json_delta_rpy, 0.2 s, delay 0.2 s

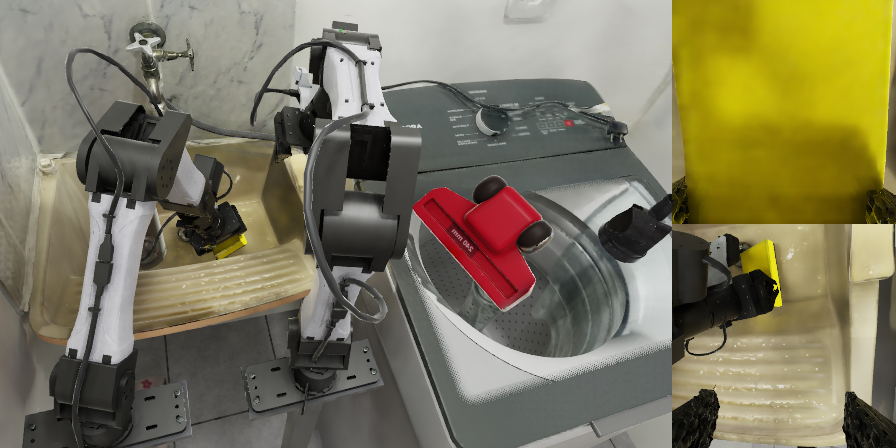R 311 -182 705, 30 21 -93, -3 -97 -23, 64. L 389 -66 405, 26 -32 -91, 17 -91 37, 67. Camera -250 1 1253, 57 -29 -77, -29 -95 14

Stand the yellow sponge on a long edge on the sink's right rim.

{"right": {"position": {"x": 1.3, "y": 0.2, "z": -1.5}, "rotation": {"roll": 0.2, "pitch": -0.1, "yaw": 0.0}, "grip": 0.67}, "left": {"position": {"x": -2.0, "y": 0.6, "z": -2.4}, "rotation": {"roll": -0.4, "pitch": 0.3, "yaw": 0.0}, "grip": 0.67}}
